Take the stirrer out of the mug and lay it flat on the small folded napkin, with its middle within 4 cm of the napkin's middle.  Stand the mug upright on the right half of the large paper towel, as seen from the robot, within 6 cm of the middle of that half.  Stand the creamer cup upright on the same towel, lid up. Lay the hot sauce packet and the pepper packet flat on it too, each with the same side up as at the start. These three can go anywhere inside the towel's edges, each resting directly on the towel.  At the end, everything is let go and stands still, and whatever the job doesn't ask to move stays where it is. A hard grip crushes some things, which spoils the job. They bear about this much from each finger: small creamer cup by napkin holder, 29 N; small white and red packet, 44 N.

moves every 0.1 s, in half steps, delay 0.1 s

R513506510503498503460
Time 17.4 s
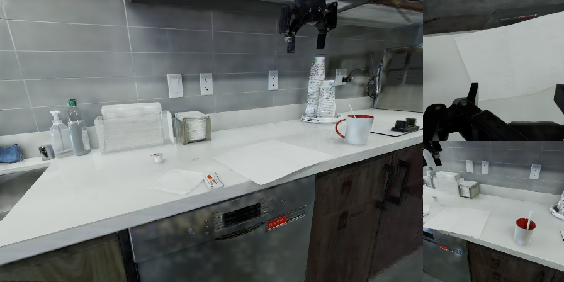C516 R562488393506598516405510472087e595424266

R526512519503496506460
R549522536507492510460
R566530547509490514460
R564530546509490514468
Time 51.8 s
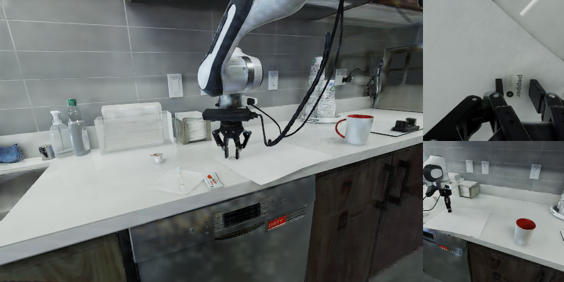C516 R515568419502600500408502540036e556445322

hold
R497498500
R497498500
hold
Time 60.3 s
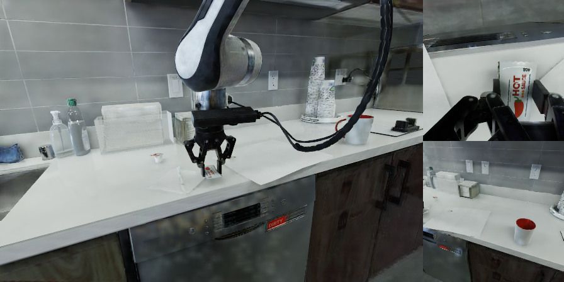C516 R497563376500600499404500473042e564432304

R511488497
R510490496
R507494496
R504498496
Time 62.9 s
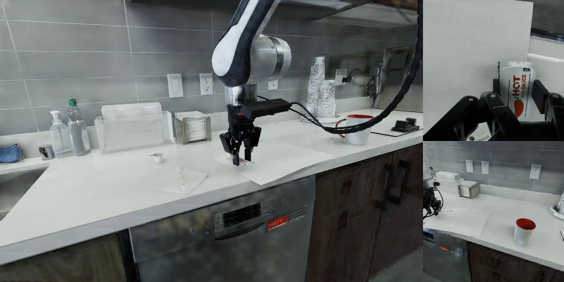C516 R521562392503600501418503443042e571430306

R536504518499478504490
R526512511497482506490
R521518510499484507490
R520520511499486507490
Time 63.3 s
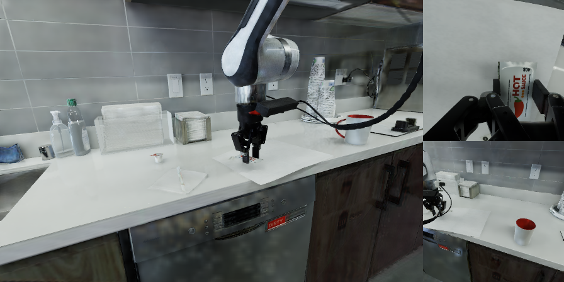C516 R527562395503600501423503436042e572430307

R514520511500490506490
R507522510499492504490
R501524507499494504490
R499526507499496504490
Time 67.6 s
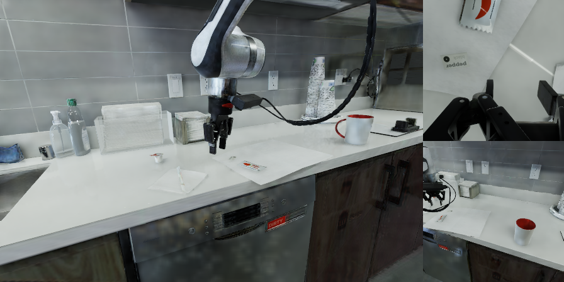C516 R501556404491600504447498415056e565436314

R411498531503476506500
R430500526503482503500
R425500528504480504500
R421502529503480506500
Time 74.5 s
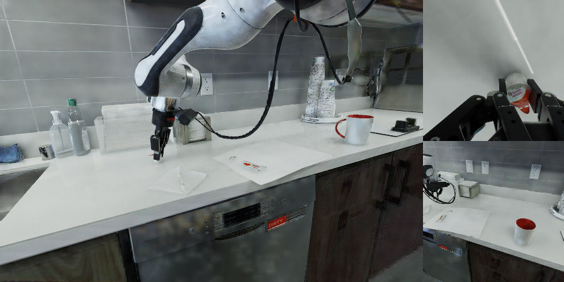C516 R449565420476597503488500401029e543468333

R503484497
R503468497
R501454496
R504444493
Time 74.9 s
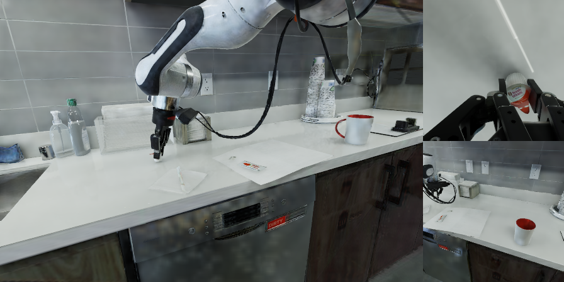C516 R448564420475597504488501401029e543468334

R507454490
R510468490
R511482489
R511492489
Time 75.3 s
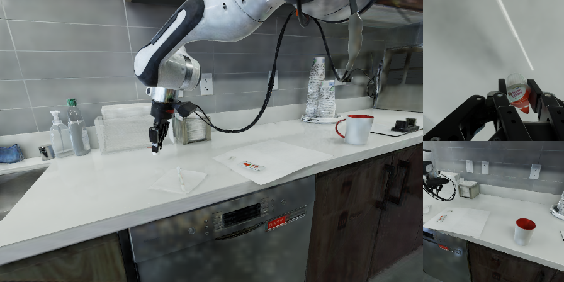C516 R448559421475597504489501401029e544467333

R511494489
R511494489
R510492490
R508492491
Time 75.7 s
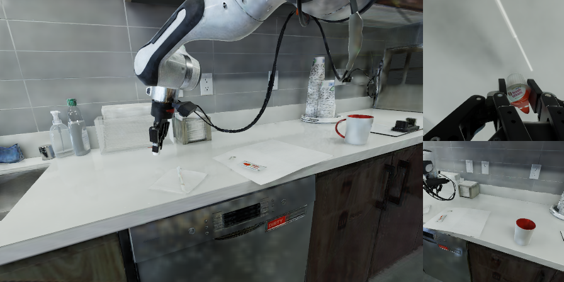C516 R448558420475597503489500401029e544466333

R507494493
R506498494
R504502496
R503504497
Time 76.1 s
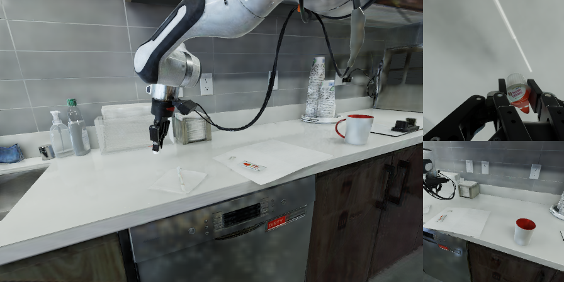C516 R449557419476597503489500401029e544465332

hold
hold
R499500504
R497498506
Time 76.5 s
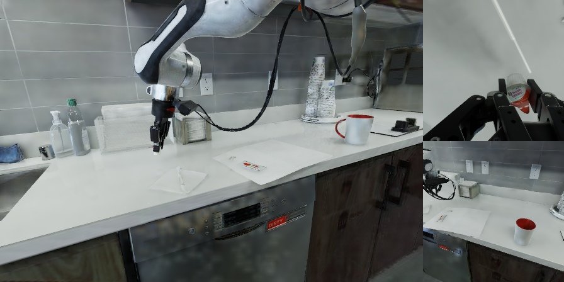C516 R449558419476597502489499401029e544465332

R497498506
R497498506
R499500504
R499500504
R497500503
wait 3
R518502504
R538502507
R568502508
R591498507
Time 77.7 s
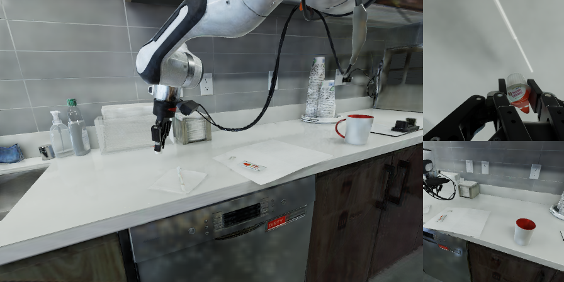C516 R451558420476597503487500401029e546464332

R600496503
R603492497
R602492490499494501500
R599492488499494504500
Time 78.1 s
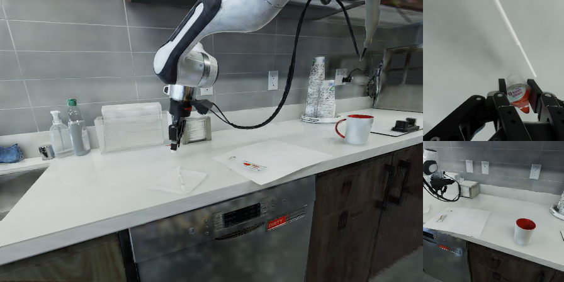C516 R465558424478597505487502401029e551458332

R572492484497496506500
R573494485497496506500
R576494488497496506500
R585494491497496506500
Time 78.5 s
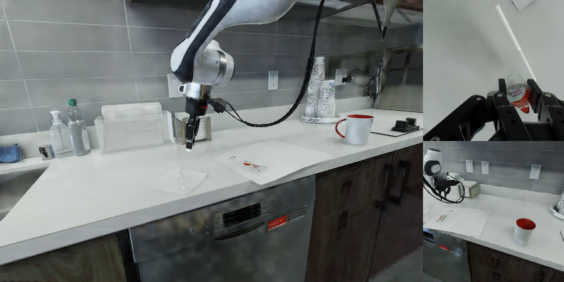C516 R478558425478598505487502401029e557452331

R568494491497496506500
R571492494497498506500
R573492493497498506500
R582492496499496507500
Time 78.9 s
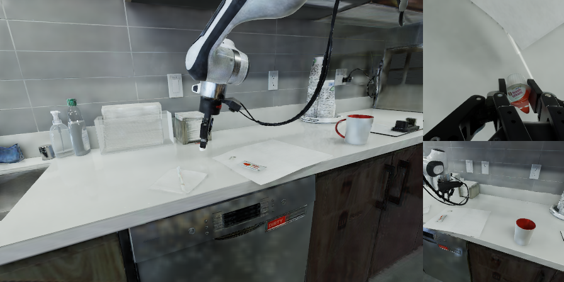C516 R491558426479598504488501401029e562448330

R564492495499496507500
R568492496499498507500
R571490496499498507500
R579492499500498506500
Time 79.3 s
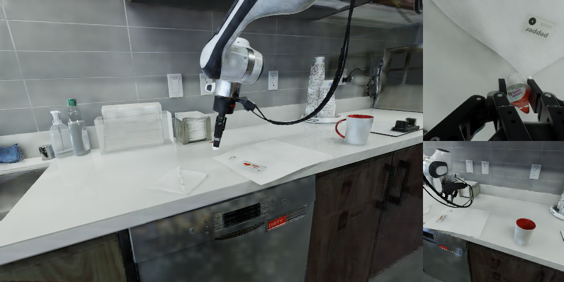C516 R503558427479598504488501401029e567445329

R564492498500498506500
R568492499500498506500
R569490501499496507500
R576490502499496507500
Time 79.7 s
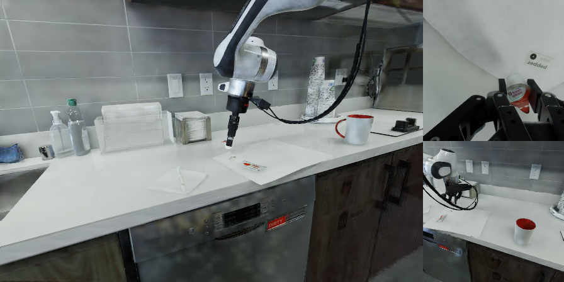C516 R514558428479598504488501401029e571442328

R565490502499498507500
R557498499500498506500
R545504497500498506500
R537508497500498506500
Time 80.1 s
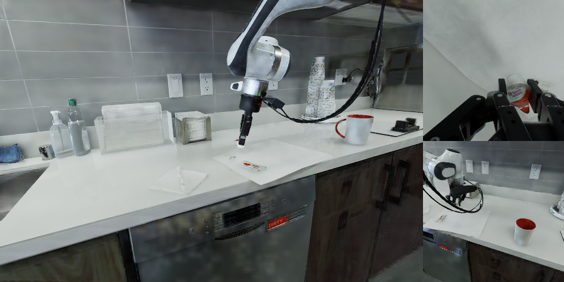C516 R525558430479598503488501401029e575441327

R531508500500498506500
R521504501500498506500
R513506501501498507500
R504510501501498507500
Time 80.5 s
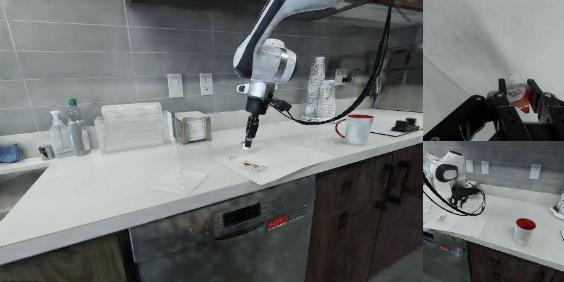C516 R530560429479598503488500401029e576441328

R500514503501498507500
R500516503500498506500
R497514506
R497516509500498506500
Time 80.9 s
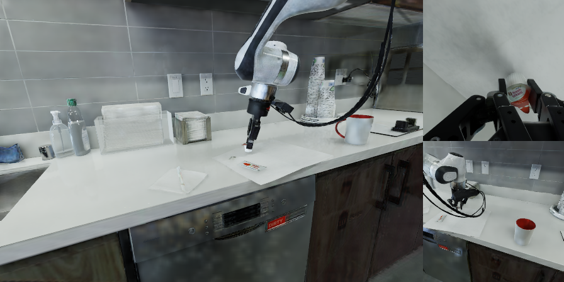C516 R531562428478598503488500401029e576441328

R496518510501498507500
R496516510501498507500
R494512511501500507500
R494508511
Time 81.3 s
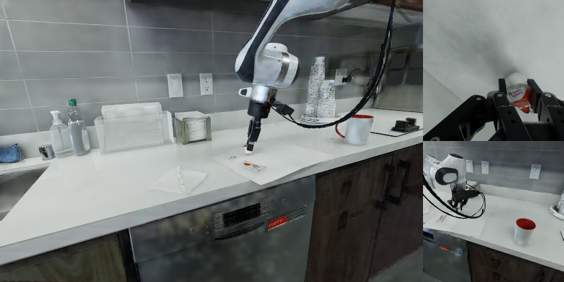C516 R532564428478598503489500401029e576441328

R494506511
R494504511500498506518
R493504510500498506518
R496504510501498504515
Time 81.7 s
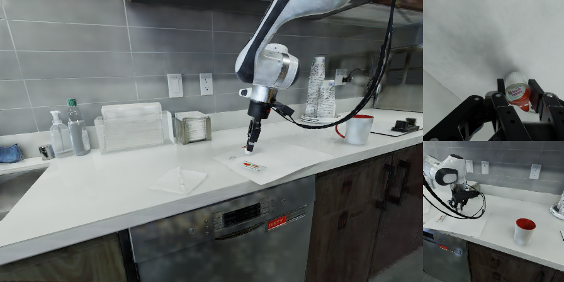C516 R532564428477597503489500401037e576441328

R496504510500500503506
R494502509
R496500507
R496500504
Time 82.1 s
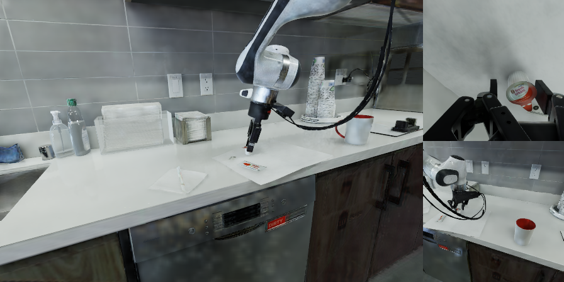C516 R531564429476597503489500401048e576442329

hold
hold
hold
hold
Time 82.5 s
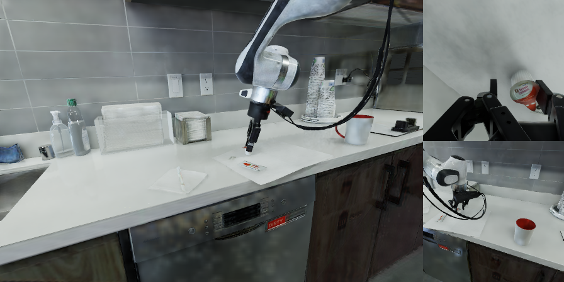C516 R531565430476597503489501401048e576442329

R499498496
R499498496
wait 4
R501498499500500500512
R501498499500500500512
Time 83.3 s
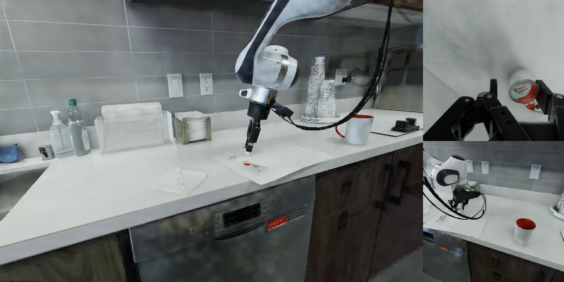C516 R531564430476597503489500401049e576442329

R501498499500500500509
hold
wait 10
R503482497
R504464496
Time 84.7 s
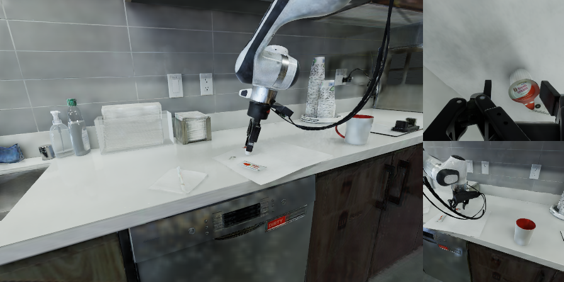C516 R531564429476597503489500401060e576442329

R527436495
R549414495501500496500
R576424499
R598444500503500491500
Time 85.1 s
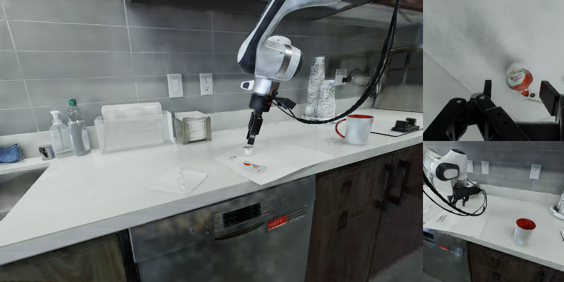C516 R533556430475597503489500401060e578439326

R609468500501500490500
R610486499501498487500
R607492499501498487500
R605490499503498489500
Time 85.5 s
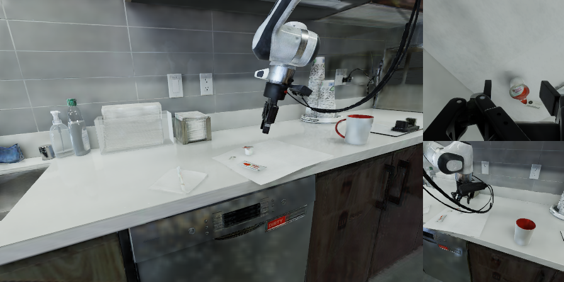C516 R547548431477597504488501401060e582436322

R603488500503498489476
R606484500501498490476
R606484500500496489479
R606484500500496489489
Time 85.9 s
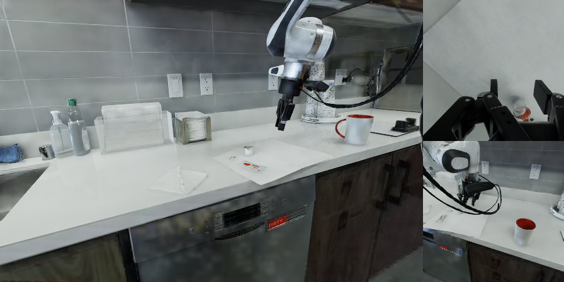C516 R562546432480598504487502401042e585434320

R603482503503498489500
R602482507503498489500
R602482507503498489500
R602482507501496487500
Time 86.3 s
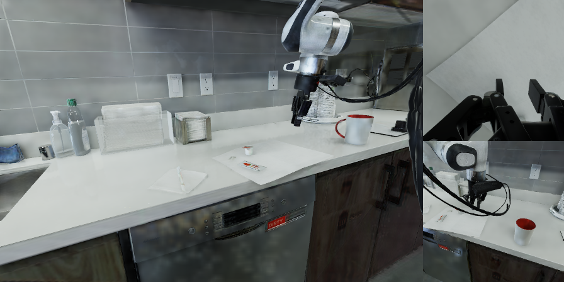C516 R577543433483598505487503401035e588433319

R603482509500496489500
R603480511500498489500
R603480514501498490500
R603480514503498489500
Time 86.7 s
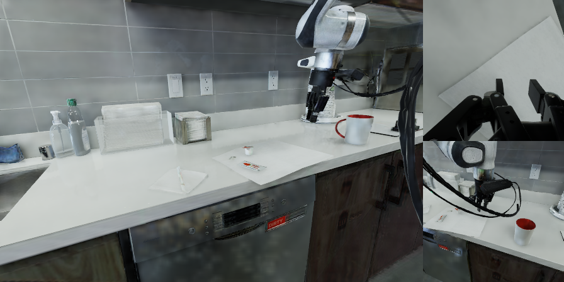C516 R591540433486599505488504401035e591433318

R603482514501498487500
R603484514500496489500
R603484514500496489500
R605486519500498489500
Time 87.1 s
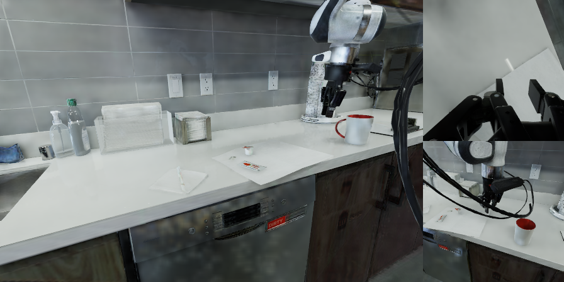C516 R604537434489599506487505401035e593433318

R606488520500498489500
R606490523498498487500
R608492524498498487500
R609494526498498487500
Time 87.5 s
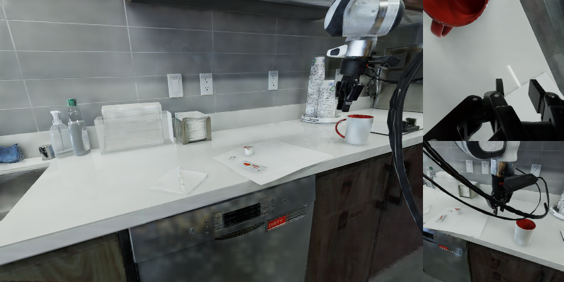C516 R620532435492599507487506401035e596433319

R606496526498498487500
R581502523498496490500
R572506523498496490500
R567510523498496490500
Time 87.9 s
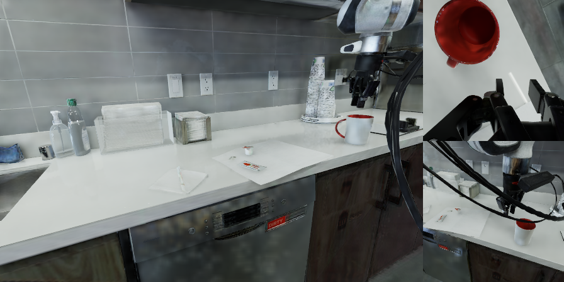C516 R633530436495600508488507401035e599435321

R565510522498498490500
R564512520498498490500
R558512518497498492500
R545512516497498492500
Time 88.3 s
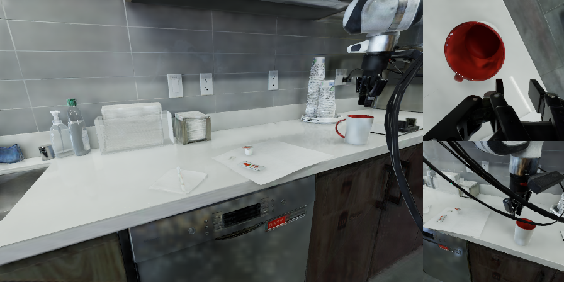C516 R640529437497600509488508401035e601436323

R534518514497498492500
R526524514497498492500
R523530514497498492500
R523532514499498493500
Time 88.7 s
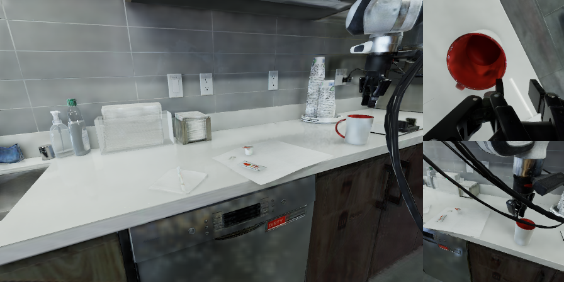C516 R643530437497600508488508401035e601437324

R524532515499498493500
R526530517500498492500
R524524518501498493500
R524518518501498493500
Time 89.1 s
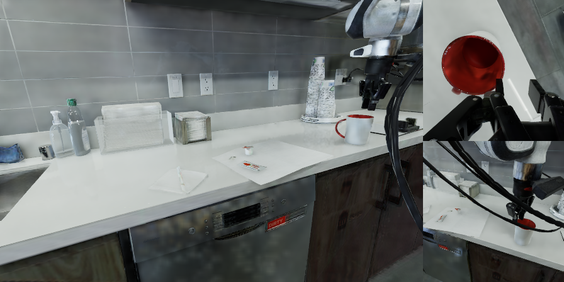C516 R643533437497600507488506401035e602438325

R521514518501498493500
R521512518503498491500
R519512518501498493500
R519512518501498493500
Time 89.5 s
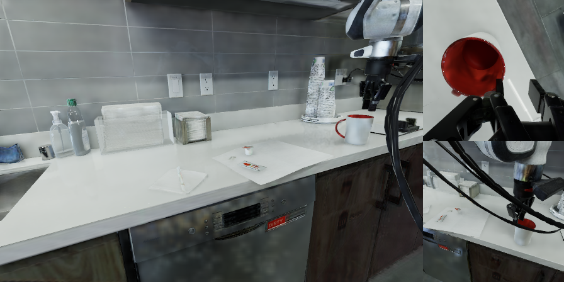C516 R644533437497600507488506401035e602438326

R516512515501498493500
R513510513
R509506506
R503500503
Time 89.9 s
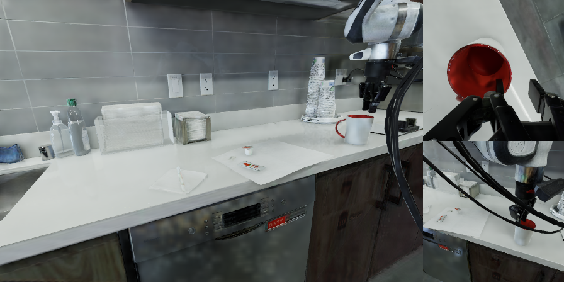C516 R646535439500600507489507401035e602439327

hold
R499496499
R497496497
R497498494
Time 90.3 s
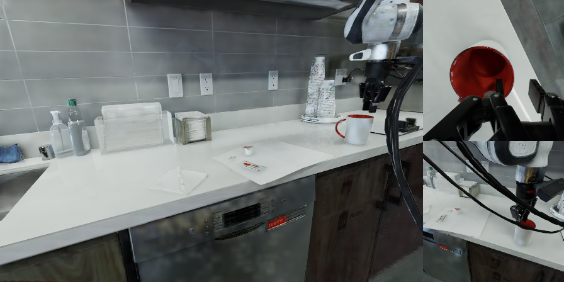C516 R646535440501600508490508401035e602440328

R497498494
R496498496
R496498496
R496498496
R496498496
R497512497
R496524499
R497544500
R499562504
R500566508
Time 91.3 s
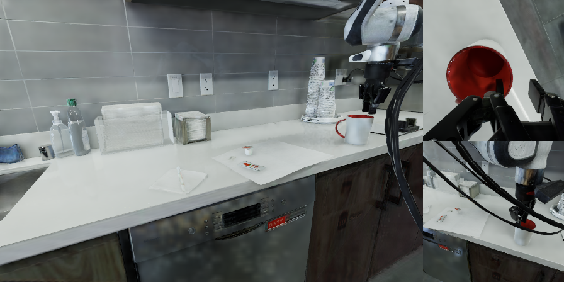C516 R646537439501600507490507401035e602440328

R499562510
R499548510
R499532510
R496520510
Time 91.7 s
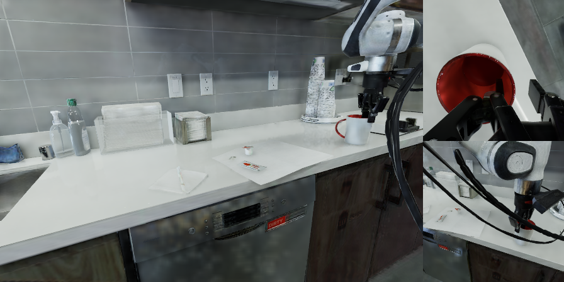C516 R646545439502600506490506401035e602442330

R496512510
R494508509
R494508509
R494508509503500503464
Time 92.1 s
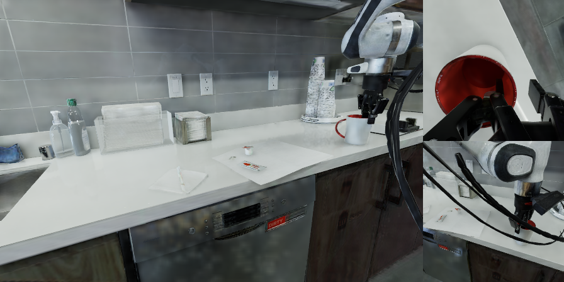C516 R646546439502600506490506401035e603442331

R494508509503500503464
R494510506503500503467
R494508506503500503477
R497506503501500504486
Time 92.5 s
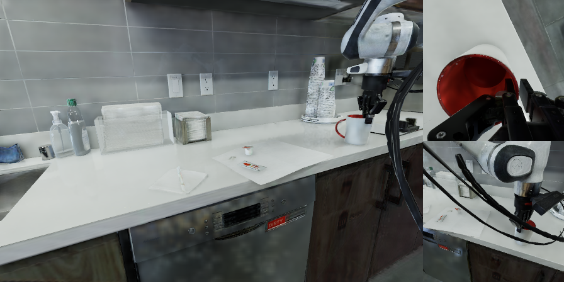C516 R646546440502600507490507401010e603442331

R499504499500502503493
R501504499500502503494
R501504499499500501494
R500504497
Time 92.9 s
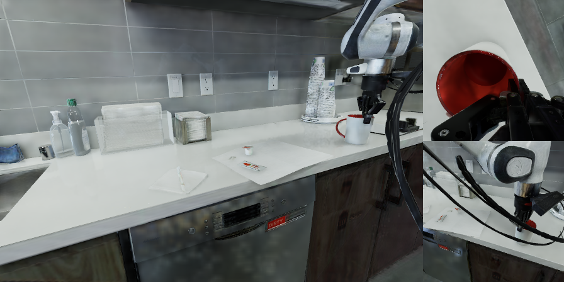C516 R646546441501600508489508401006e603442331

R500504497
R500504497
R500504497
R500488497
R500474497
R500458497
R500444497
R501444499
R501448501
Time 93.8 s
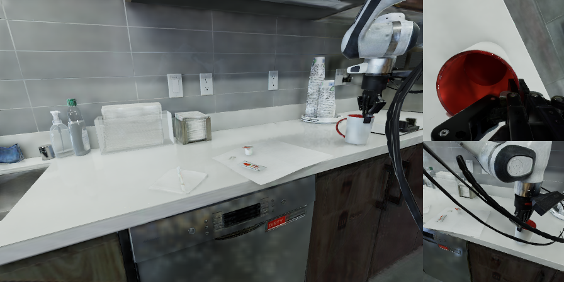C516 R646546440500600507489507401006e603442331

R501454499
R500460497
R500462497
R500462497
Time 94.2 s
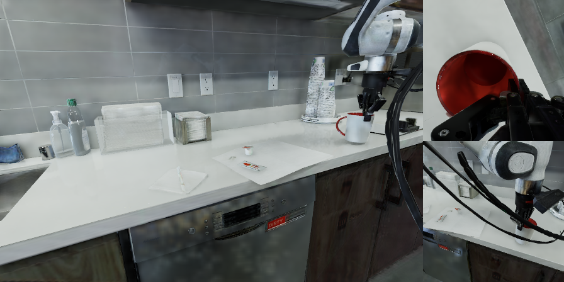C516 R646544441500600507489507401006e603442331

R500464497
R503474497
R503486497
R504498496
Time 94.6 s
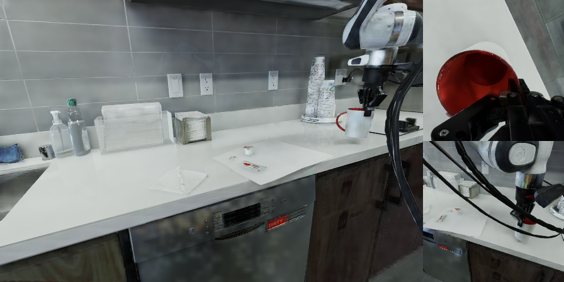C516 R645539441500600508490507401006e603441329

R504508499
R503510500
R501510501
R501508501
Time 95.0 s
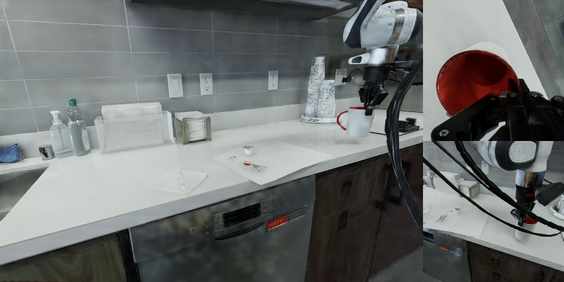C516 R646538440500600507490507401006e603441329

R500508503
R500506503
R500504503
hold
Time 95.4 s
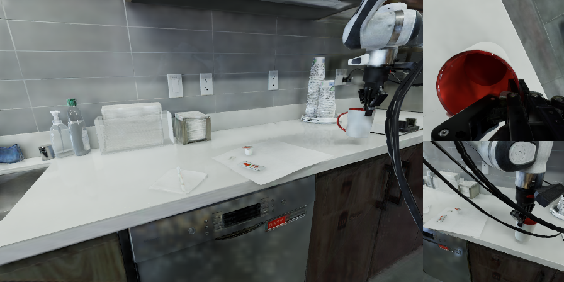C516 R646539440500600506490506401006e603441329

hold
R501498504
R501498504
R482498499
R462498493
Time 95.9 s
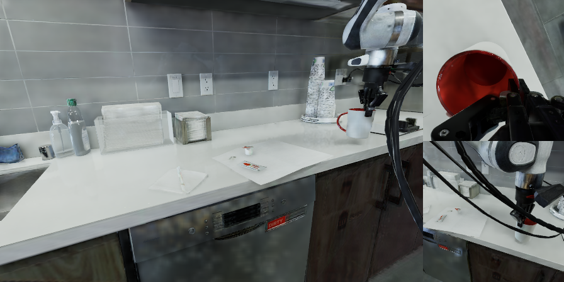C516 R646540440500600506489506401006e602441329

R435498484
R413496474
R402492466
R396488460
